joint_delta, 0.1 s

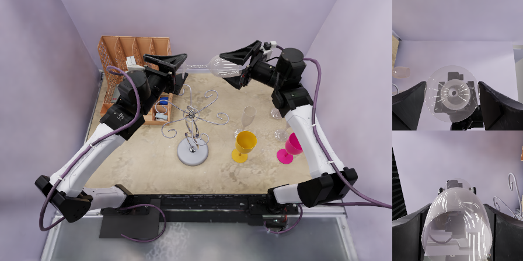R joints 14 79 87 -8 -41 90, 342 -74 467, 57 82 -2, -3 0 -100, 67. L joints -37 72 81 -10 -13 -89, 336 56 466, 91 -41 -2, 1 -3 100, 69. Camera -161 11 951, 49 0 -87, 0 -100 0

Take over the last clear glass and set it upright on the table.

R501499500503500500459 L500500500503501495519
